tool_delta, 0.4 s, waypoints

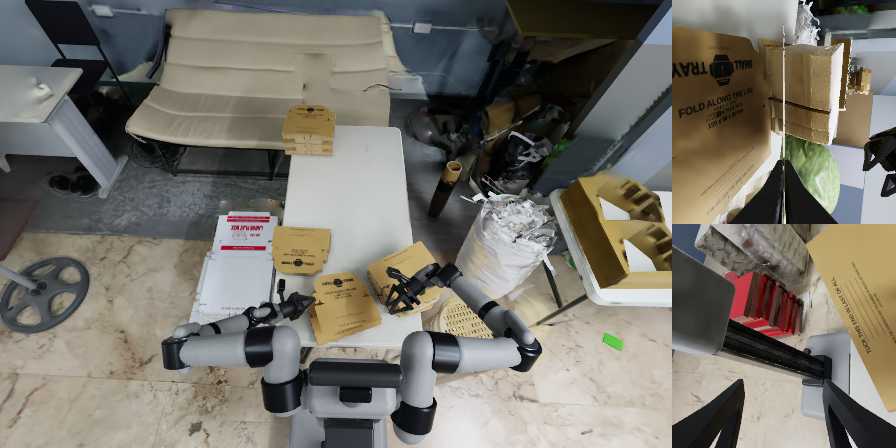R 205 1138 405, -72 48 -51, -10 65 76, 49. L -62 1226 463, 82 35 46, 34 -93 11, 1. Camera 1384, 2 84 54, 100 -2 0

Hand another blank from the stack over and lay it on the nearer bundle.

R500500500500500500502 L496451501507500501499
